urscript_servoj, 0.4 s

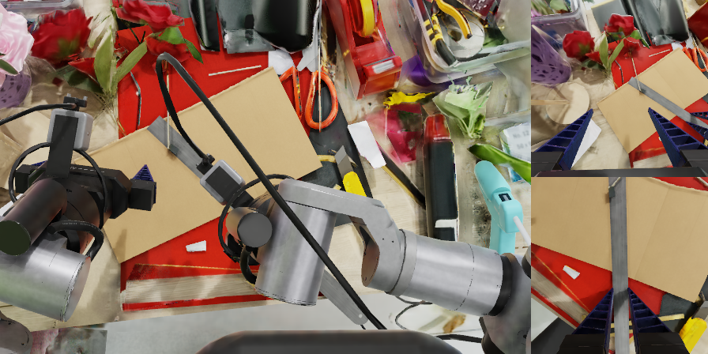R joints -40 -22 62 -107 -27 85 -59, 274 15 17, 21 22 -95, 72 -69 0, 27. L joints 4 22 -7 -136 16 86 78, 339 213 104, 56 -11 -82, -15 -99 3, 103. Camera 170 4 1009, 16 0 -99, -1 -100 0
servoj([-0.6920, -0.3849, 1.0746, -1.8648, -0.4780, 1.4838, -1.0382]) # right
rq_move(188) # right
servoj([0.0705, 0.3762, -0.1180, -2.3777, 0.2707, 1.4961, 1.3555]) # left
rq_move(0) # left

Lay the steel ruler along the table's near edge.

servoj([-0.6863, -0.3957, 1.0760, -1.8945, -0.4754, 1.4983, -1.0297]) # right
rq_move(227) # right
